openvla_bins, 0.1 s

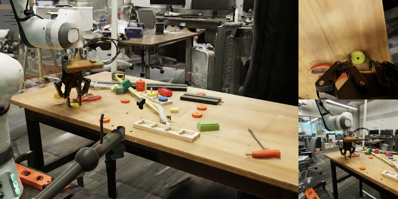R -284 14 1346, -1 95 30, -83 16 -53, 36. Camera 437, 0 -95 -30

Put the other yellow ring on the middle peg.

128 121 125 128 128 128 37
